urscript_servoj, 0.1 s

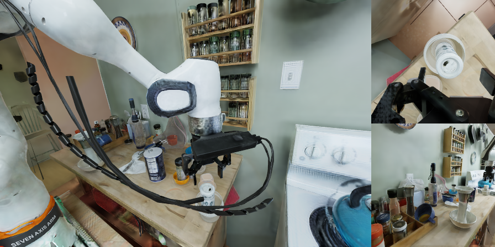R joints -14 3 -35 -134 3 136 -98, 337 -385 155, 1 0 -100, -73 69 0, 80. Camera 8 -547 482, 77 53 -35, 54 -84 -9
servoj([-0.2444, 0.0491, -0.6050, -2.3315, 0.0576, 2.3783, -1.7103])
rq_move(20)

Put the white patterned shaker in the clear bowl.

servoj([-0.2436, 0.0562, -0.6045, -2.3287, 0.0595, 2.3806, -1.7122])
rq_move(22)
